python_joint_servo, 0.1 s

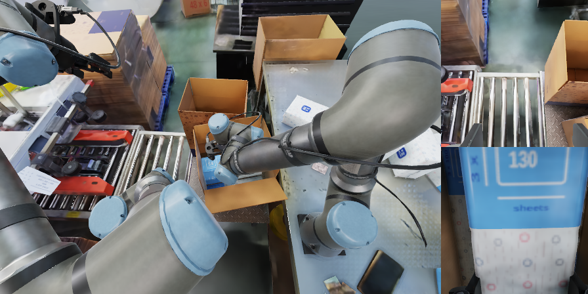R joints -24 -110 -125 -45 84 -36, 323 -25 305, 4 -17 -98, 98 22 0, 77. L joints -45 -53 -110 -85 71 41, 373 405 760, 50 0 -86, -1 -100 -1, 87. Camera -106 -8 1102, 54 5 -84, 3 -100 -4
right.servo_j([-0.421, -1.915, -2.174, -0.793, 1.466, -0.633])
right.gripper.move(0.077)
left.servo_j([-0.793, -0.920, -1.923, -1.487, 1.239, 0.715])
left.gripper.move(0.087)

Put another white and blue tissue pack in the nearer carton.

right.servo_j([-0.421, -2.006, -2.191, -0.688, 1.466, -0.632])
right.gripper.move(0.040)
